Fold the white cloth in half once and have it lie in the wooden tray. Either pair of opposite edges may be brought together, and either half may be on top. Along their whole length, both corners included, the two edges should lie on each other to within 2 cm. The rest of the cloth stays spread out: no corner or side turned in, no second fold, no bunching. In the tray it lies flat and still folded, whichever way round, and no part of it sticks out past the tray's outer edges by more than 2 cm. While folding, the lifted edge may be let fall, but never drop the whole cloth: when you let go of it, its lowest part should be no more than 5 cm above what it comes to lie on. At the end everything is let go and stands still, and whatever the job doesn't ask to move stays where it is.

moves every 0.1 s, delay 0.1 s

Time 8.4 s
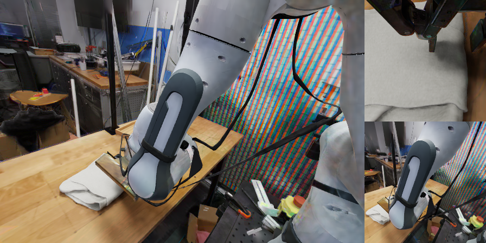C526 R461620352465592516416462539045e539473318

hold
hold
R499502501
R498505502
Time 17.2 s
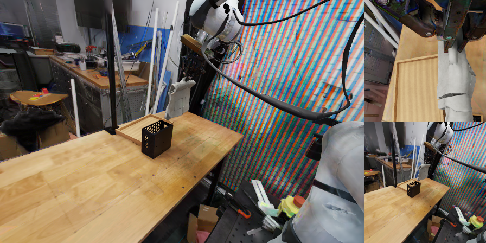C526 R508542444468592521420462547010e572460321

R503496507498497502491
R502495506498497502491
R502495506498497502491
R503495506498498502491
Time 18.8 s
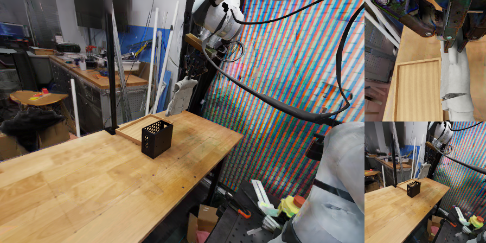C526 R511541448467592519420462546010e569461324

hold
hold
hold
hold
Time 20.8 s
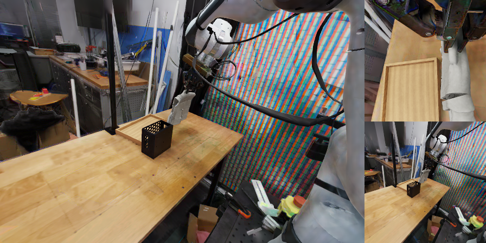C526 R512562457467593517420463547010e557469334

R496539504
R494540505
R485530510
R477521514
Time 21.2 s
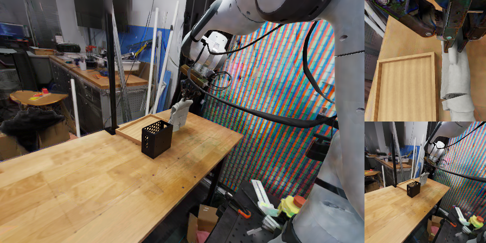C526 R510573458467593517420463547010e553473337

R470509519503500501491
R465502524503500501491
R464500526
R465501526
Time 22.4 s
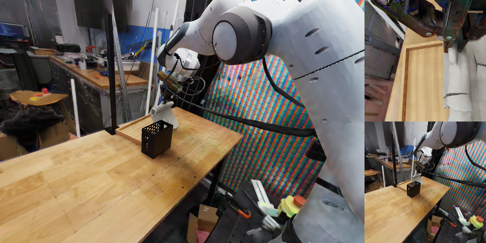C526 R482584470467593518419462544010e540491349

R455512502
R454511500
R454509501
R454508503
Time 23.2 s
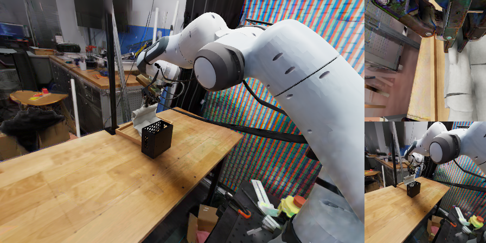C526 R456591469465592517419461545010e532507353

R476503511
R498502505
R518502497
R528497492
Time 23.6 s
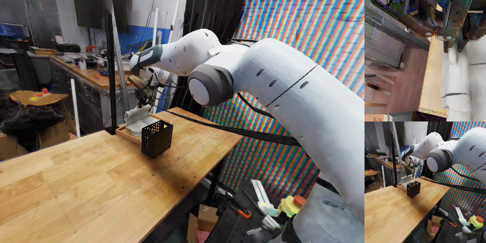C526 R449594470466593517419462545010e530515356

R533499485
R534502478
R532509472
R531515469
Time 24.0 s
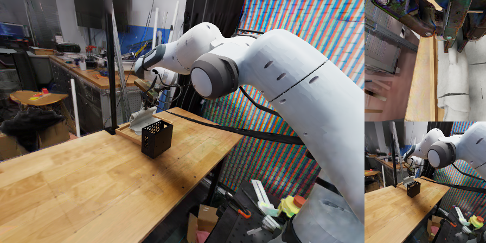C526 R458597470467593519419462546010e531510354

R528522470
R525524473
R518518477
R513515481
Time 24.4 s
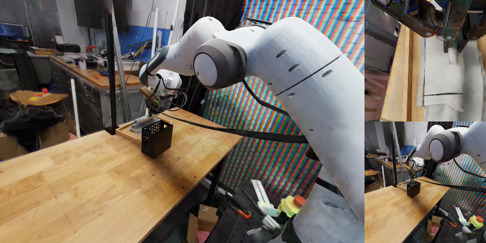C526 R465605465467593518420463546010e531505352

R509511484
R507508487
R506504489
R505503491
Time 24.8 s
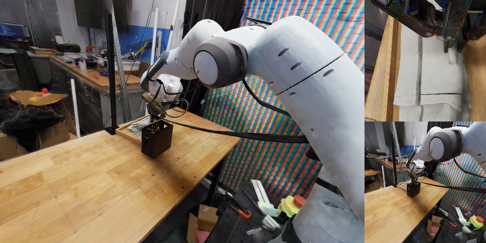C526 R468611462468593518419463546010e531504351

R505502492
R504502493
R504503493
R504504494
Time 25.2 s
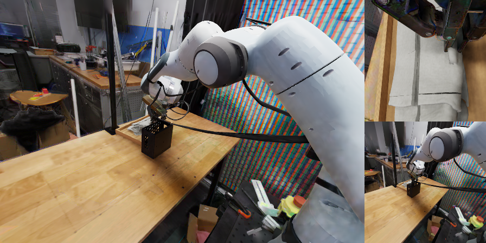C526 R469614461467593518419463546010e531504351

R504505494
R504503495
R503501495
R502500496
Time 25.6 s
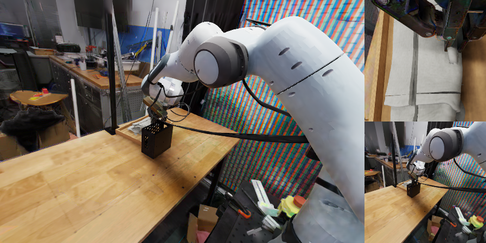C526 R469615460467593517420463546009e532504352

R502499496
R502499496
R502499496
R502498496
R502497496
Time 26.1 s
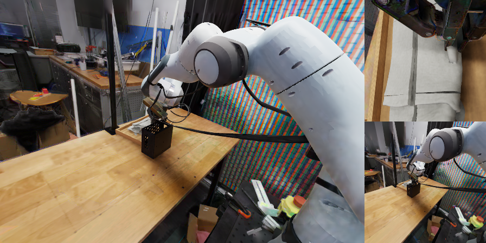C526 R469616460467592519420462546009e532504352

R502497496
R502497497
R501497498
R500498500
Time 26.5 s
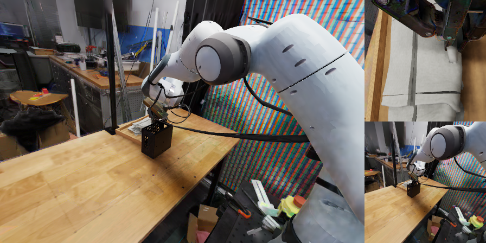C526 R470616459466592519420462546009e532503351

R499498501
R499499502
hold
hold
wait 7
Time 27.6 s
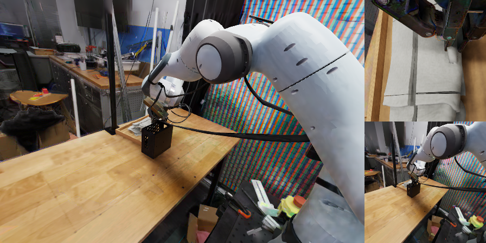C526 R470615459466592519420462546009e532502351

hold
hold
hold
hold
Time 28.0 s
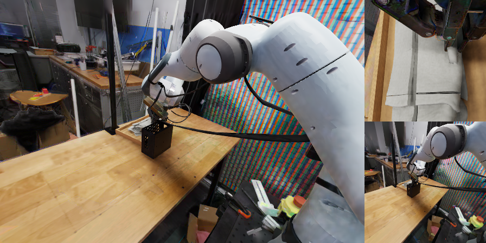C526 R470615459466592519420461546009e532502351

hold
hold
hold
hold
R500502500500500499529
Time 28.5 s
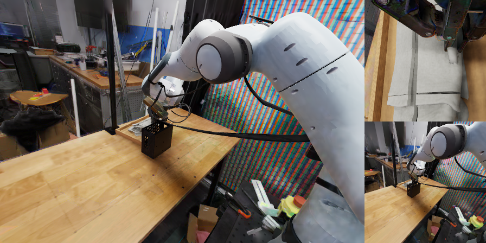C526 R470615459466592519420461546009e532502351

R500502500500500500529
R500502500500500500528
R500502500500500500519
R499501500500500500510
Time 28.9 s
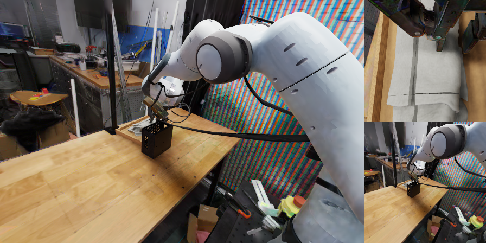C526 R470615459466592519420462545032e532503351

hold
hold
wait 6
R502479499
R503458497
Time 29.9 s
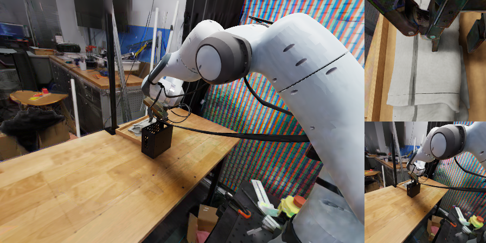C526 R470615460466592519420461545038e532502351

R502438494499500499508
R501424488498500498508
R497420481496500497521
R494421476495500495514
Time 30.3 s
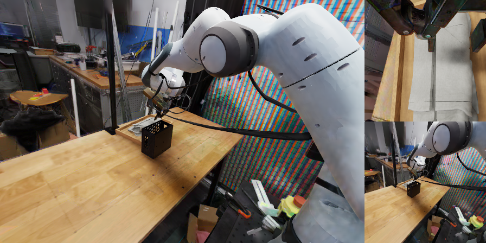C526 R469600461467592520419462544048e534497348

R493426474494501494526
R491429476495501494517
R491430478495501494528
R491431480495501494522
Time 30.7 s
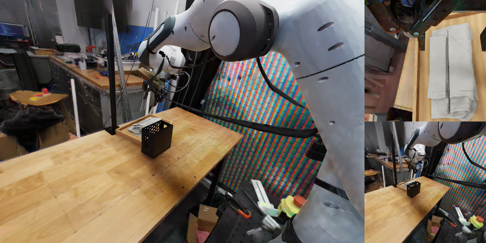C526 R464578456472594517417467546071e536489343

R496451485496501495513
R500471490497501497500
R504489494498501498500
R506499495
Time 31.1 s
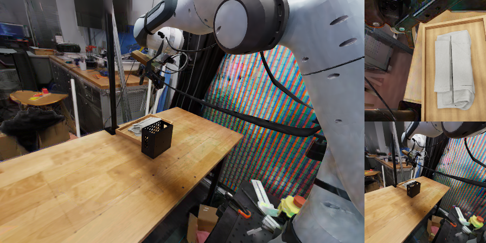C526 R461563453475596515417471547089e537486340

R505501495
R505501495
R504500496
R503500497
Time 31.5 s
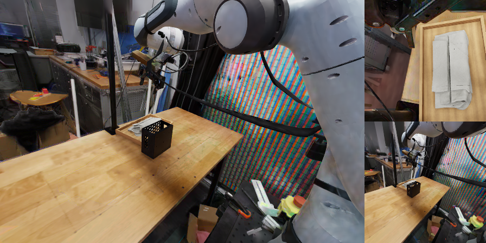C526 R462563453476596514416472547089e537486340

R501499497
R500499497
R500500498
hold
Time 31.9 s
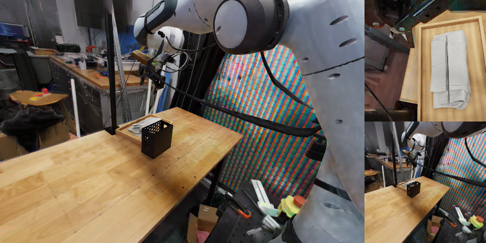C526 R462563452477596513416473548089e537486340

hold
hold
hold
hold
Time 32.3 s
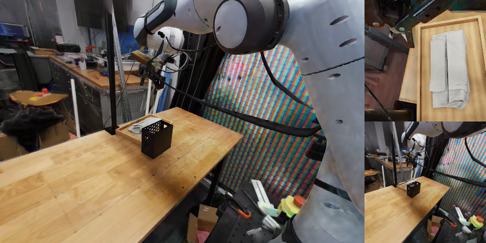C526 R463564452477596513416473548089e537486340

hold
hold
hold
hold
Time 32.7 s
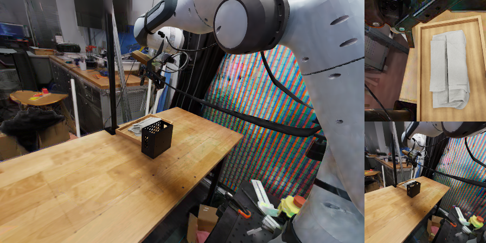C526 R463564452477596513416473548089e537485340

hold
hold
hold
hold
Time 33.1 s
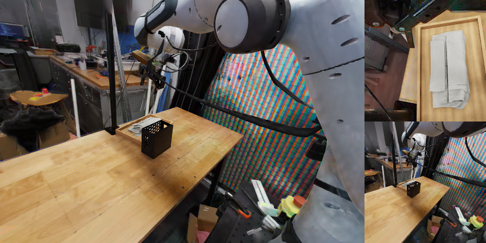C526 R463563452477596513416473548089e537485340

hold
hold
hold
hold
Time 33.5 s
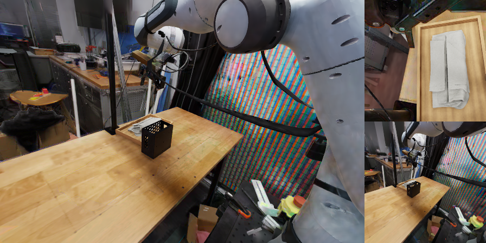C526 R463563452477596513416473548089e537485340

done
